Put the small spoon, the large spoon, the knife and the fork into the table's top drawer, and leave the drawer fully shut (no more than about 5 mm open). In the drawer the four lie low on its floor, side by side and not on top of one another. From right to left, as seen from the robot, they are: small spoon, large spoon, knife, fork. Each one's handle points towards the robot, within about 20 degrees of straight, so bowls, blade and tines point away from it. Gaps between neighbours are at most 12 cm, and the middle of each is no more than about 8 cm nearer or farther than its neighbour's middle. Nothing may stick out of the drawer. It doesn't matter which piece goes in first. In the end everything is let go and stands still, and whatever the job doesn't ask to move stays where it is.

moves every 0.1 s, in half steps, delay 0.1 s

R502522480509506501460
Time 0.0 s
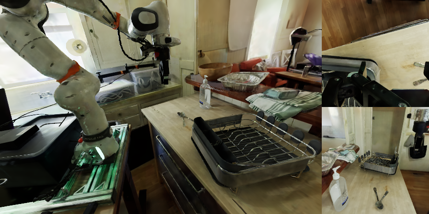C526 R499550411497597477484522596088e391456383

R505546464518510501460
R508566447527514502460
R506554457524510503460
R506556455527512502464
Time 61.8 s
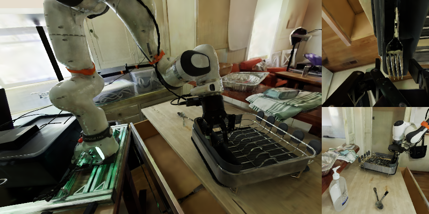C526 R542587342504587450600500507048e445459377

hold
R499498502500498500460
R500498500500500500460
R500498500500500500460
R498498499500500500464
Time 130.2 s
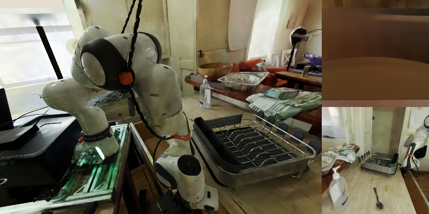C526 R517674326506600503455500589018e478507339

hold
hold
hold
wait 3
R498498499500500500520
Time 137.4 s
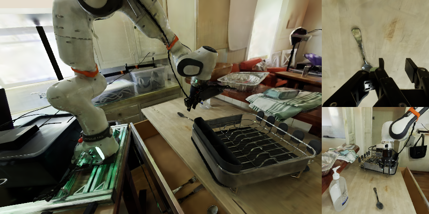C526 R535598431482595527417500444038e457465382

R547576558500480500500
R542568550500484500500
R541566545497486501500
R539560537497488501500
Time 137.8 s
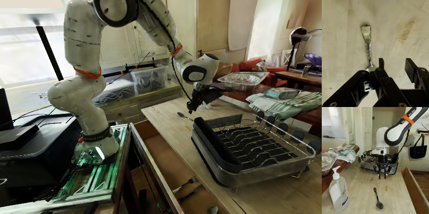C526 R539606439479594526422501437038e466472382

R536552533497488501500
R532546528498490499500
R531540523497492498500
R527536518497492498500
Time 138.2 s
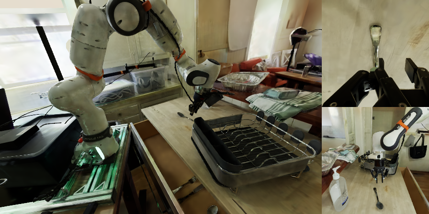C526 R541612443478594526426501433038e472477383

R524532514496494500500
R522530513496494500500
R522528513496494500500
R521528512496494500500
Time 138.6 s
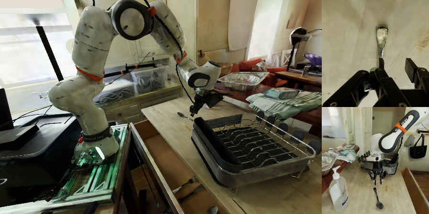C526 R542615445477594526427501431038e475480384

R520524509496494500500
R516520505496496500500
R515518502
R513514498
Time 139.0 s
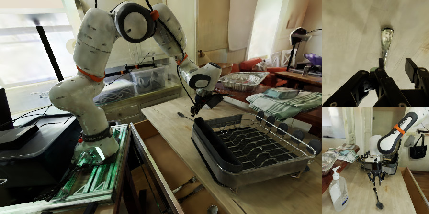C526 R543616446477594526428501430038e476481385

R513512498
R512512500
R510512499
R509512501
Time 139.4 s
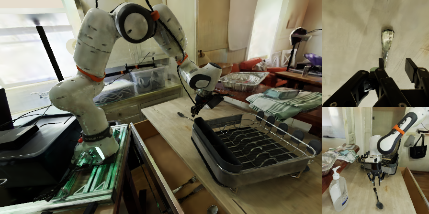C526 R544617446478594525429501430038e477482385

R504508500
R502504501
hold
R497496498
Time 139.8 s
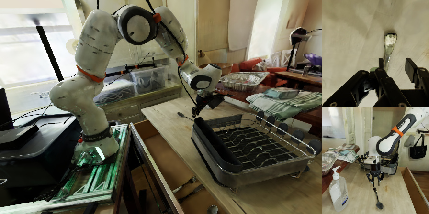C526 R545618447477595524430501429038e478483386

R497496498
R497496498
R497498498
R498498499
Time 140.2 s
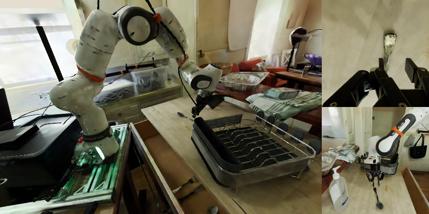C526 R545618446477594523429500430038e478484386

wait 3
R502514501
R503528502
R508540502
R509544505500502500500
R512542507
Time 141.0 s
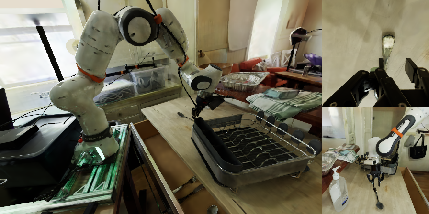C526 R544621446476594522429498429038e479485386

R514538508
R516532509
R516528509503502495500
R516526509501502494500
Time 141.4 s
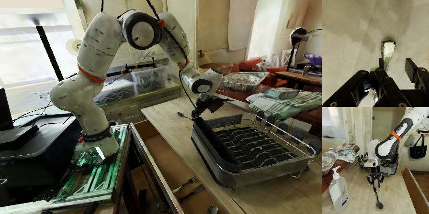C526 R544625446475594522429498430038e481487387

R514524508501502494500
R514522508
R512520507
R512518507
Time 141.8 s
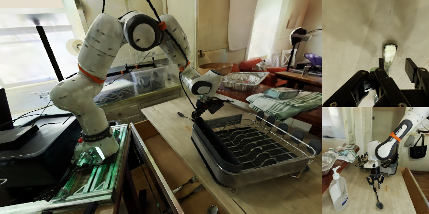C526 R544626446475594522429498430038e481488387

R512518507
R512518507
R514518508
R514516508
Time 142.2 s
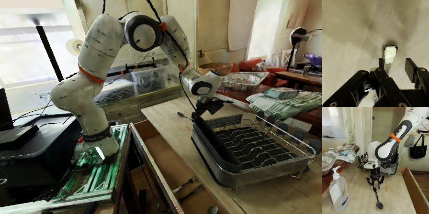C526 R544627446475594522429498430038e482489387

R514514508
R512514507
R513512505
R509512505
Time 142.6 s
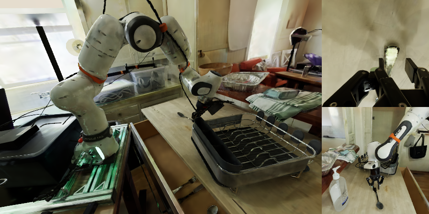C526 R545628446476594523428499430038e482489387

R507508504
R503504502
hold
hold
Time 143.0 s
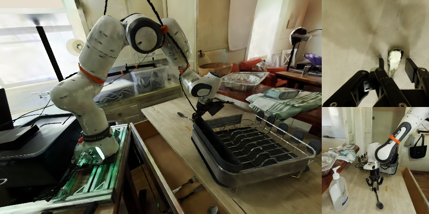C526 R546629447477595523428500430038e482490388

hold
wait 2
R498498499500500500462
R498498499500500500462
R498498499500500500465
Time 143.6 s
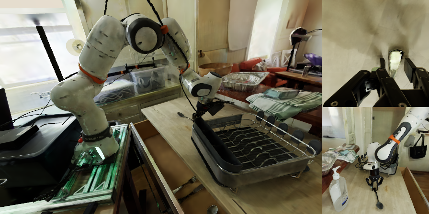C526 R546629447478595523428500430026e482490388

R498498499500500500474
R497500498500500500478
R497500498500500500478
R497500498500500500478
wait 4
R497482498
R497466498
R497424498
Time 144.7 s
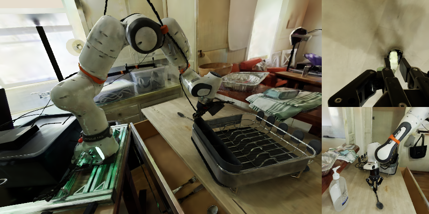C526 R547629447478595523428500431022e482489388

R496386500
R489396498
R482422499
R479456497501502505490
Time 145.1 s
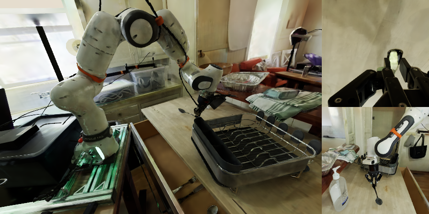C526 R549617447480596522429502430022e478485388

R478480498502502508490
R479490500504502509490
R483490502504502509490
R489488503503502506490
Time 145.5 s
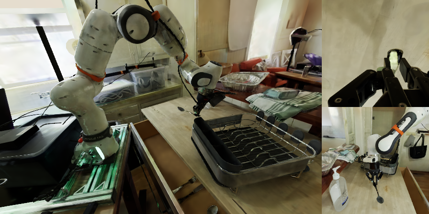C526 R547616446478595522428500430022e477482387

R495488501
R499490502
R501492503
R502496501
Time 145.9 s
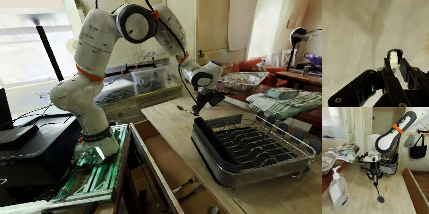C526 R546615447477594523428499431022e477482387

hold
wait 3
R481500477497500498490
R462500454494502499490
R444498433489504498490
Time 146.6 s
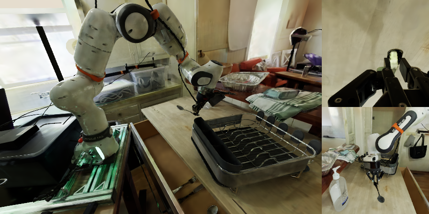C526 R544615446476594523428498431022e475480386

R452496439490504497490
R450494436490504494490
R446494434489504491490
R440494425487504490490
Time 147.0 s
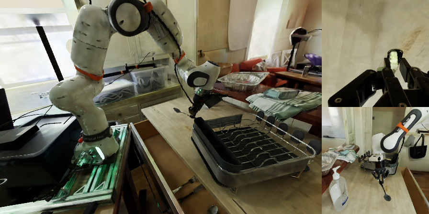C526 R537614436475595518427494432022e471475385

R452496439489504491490
R450494436489504491490
R449492433489504491490
R441494426487506490490
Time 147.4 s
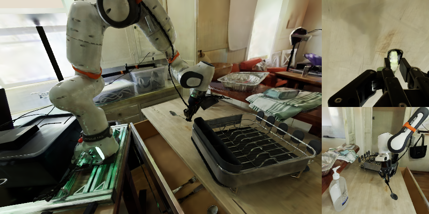C526 R529614428476596514426491434022e464470384

R455494439489504491490
R454494436489504491490
R453492433487506490490
R447494425487506490490
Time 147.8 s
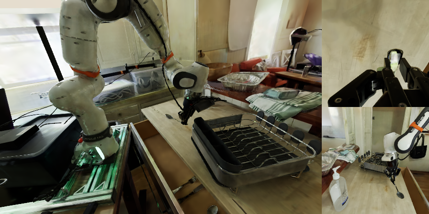C526 R521613419476597510424488436022e458465384

R459494439490504489490
R460494435488506488490
R461494428487506487490
R455494418485508489490
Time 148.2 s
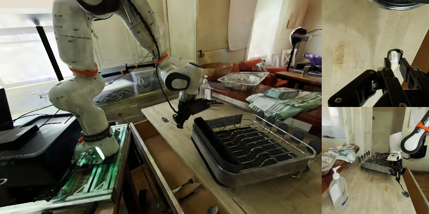C526 R513613410478597507422486439022e451462383

R466494431487506490490
R467494430487510487490
R468494423487512487490
R465494414485514486490
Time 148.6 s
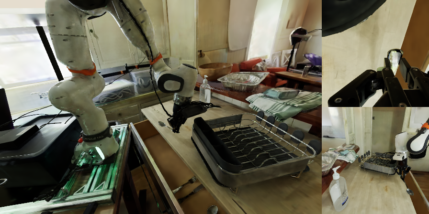C526 R507613399479598503419485443022e445459383

R473494431487510487490
R475494428487512487490
R477494424488516486490
R477496412486520485490
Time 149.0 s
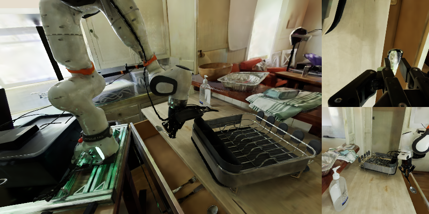C526 R501613389482598499415484450022e440457381

R484496428489516487490
R486496425489518487490
R490498422489520484490
R490498411487524483490
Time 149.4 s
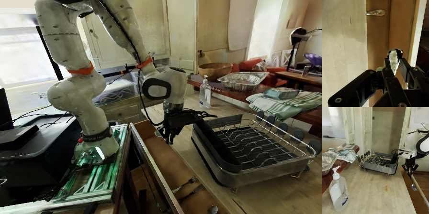C526 R497613377485599497410485459022e436456380

R493498429489520487490
R497498426490522485490
R503500423490526482490
R504500414490530482490
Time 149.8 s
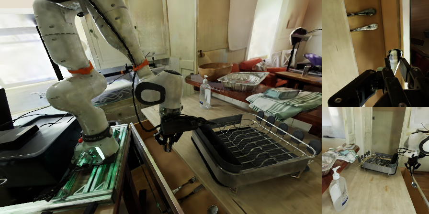C526 R495613365488599494405487471022e434455377

R502502406490532482490
R502502402490532482490
R505504405490532482490
R506518411490532482490
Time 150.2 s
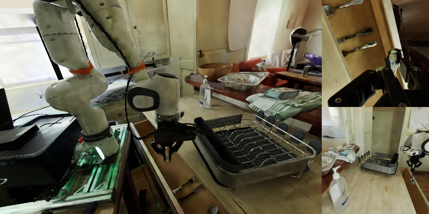C526 R494613350493599491401492488022e434455374

R508532415489532484490
R509544422489530487490
R520568447493530489490
R535588465494532490490
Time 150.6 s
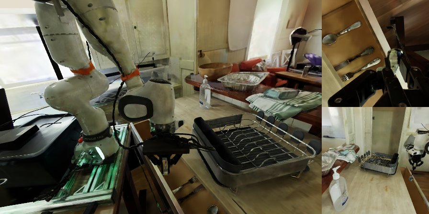C526 R492616338497599486400497505022e438457369

R541590482498528492490
R549586496502534492490
R557580506507540492490
R562570509509544489490
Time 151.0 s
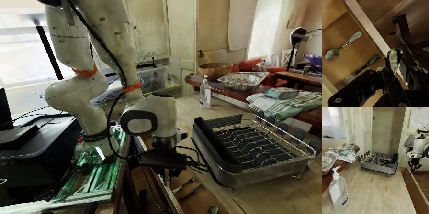C526 R494627336496599487403500523022e449463363

R566564511512548488490
R563562511513550487490
R561560510515552486490
R559564509515552486490
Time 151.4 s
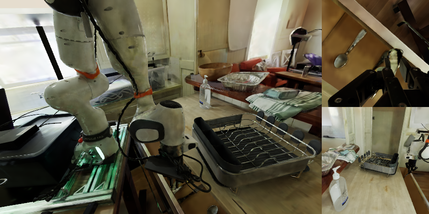C526 R501634338497600493412501547022e458469359

R558566511514552488490
R554582511512554488490
R551598512511554490490
R540582512508538491490
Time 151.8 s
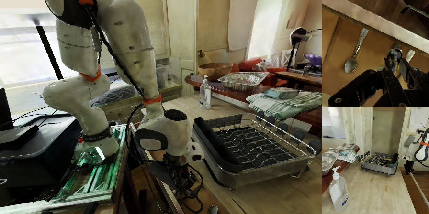C526 R506642338500600499427501569022e464476353

R533592510505534491490
R528596507504534493490
R526602506503536495490
R526584506502526497490
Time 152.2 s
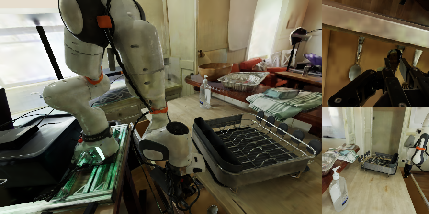C526 R507653339501600501440500580022e471485350

R527580509500522496490
R527574509500520496490
R525568508499520495490
R524564507499518495490
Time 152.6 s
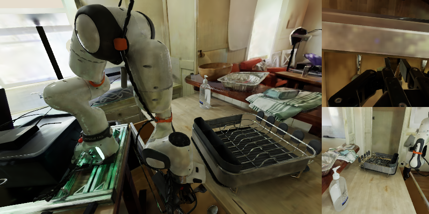C526 R507662339500600502449498586022e476494347

R522556506499514495490
R520548505499512495490
R519536504499508495490
R518532506499506495490
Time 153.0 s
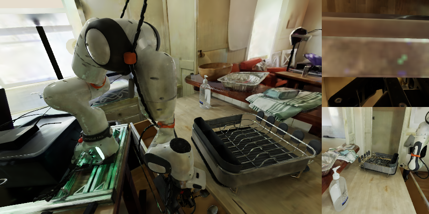C526 R508668339501600502454498589022e479499347

R518530506499504495490
R517532507499502495490
R517534507
R517532507
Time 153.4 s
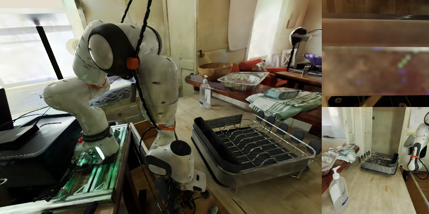C526 R508670339501600502455498589022e480502346

R517528507
R515522506
R515518506
R515514506
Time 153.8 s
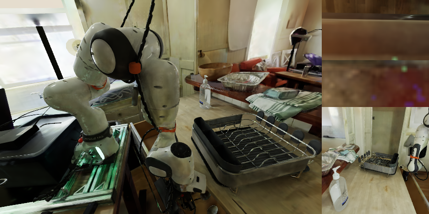C526 R508672339501600502455498589022e481504346

R515514506
R512514507
R508510507
R503506502
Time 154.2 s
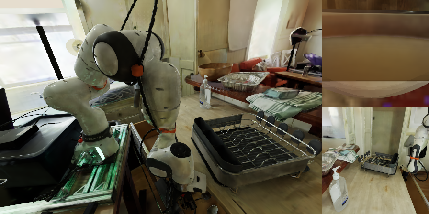C526 R510673340503600502455500589022e482505346

hold
R500498496
R498496496
R498496496
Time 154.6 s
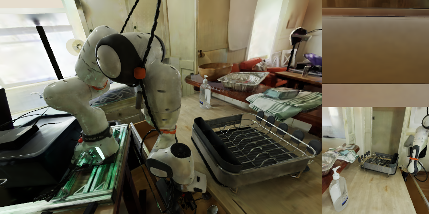C526 R510674340503600501455500589022e482506346

R497496498
R497496501
R499496502
R499496502
R499496502
R499496502
R499496502500500500515
R499496502500500500514
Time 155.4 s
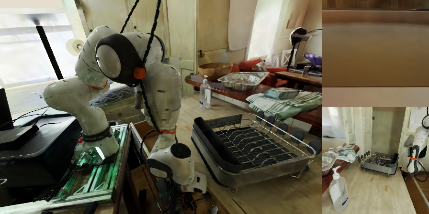C526 R510674340503600501455500590022e482506346

R499496502500500500514
R499496502500500500514
R499496502500500500505
R497498501
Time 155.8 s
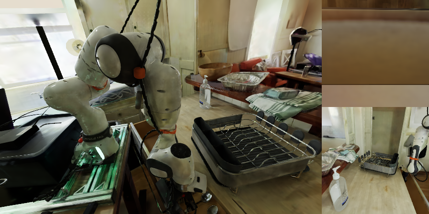C526 R510674340503600501455500589036e482506346

R496498502
R496498502
hold
hold
hold
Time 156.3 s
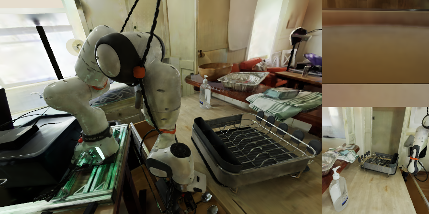C526 R510673340503600501455500590036e482505347

hold
R500456500
R500410500
R500368500
R496340502500500504500
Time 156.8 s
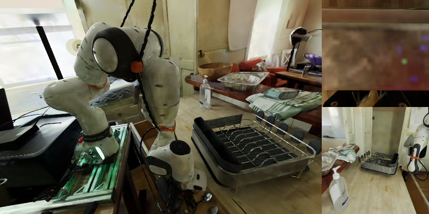C526 R511666339505600500455502589036e479498348

R482328515502500508500
R471326525501502510500
R461330535499506509500
R456336539498508508500
